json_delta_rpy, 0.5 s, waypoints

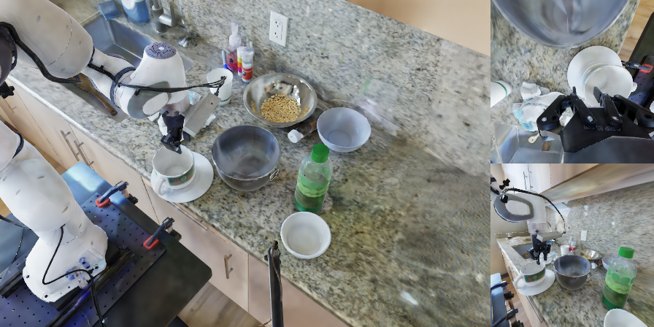R 384 -28 272, 2 0 -100, -98 -21 -2, 46. Camera -66 -632 1181, 45 37 -81, 63 -78 -1

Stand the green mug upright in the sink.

{"arm": {"position": {"x": 2.7, "y": -0.1, "z": -24.6}, "rotation": {"roll": 0.1, "pitch": 0.9, "yaw": -0.1}, "grip": 0.07}}
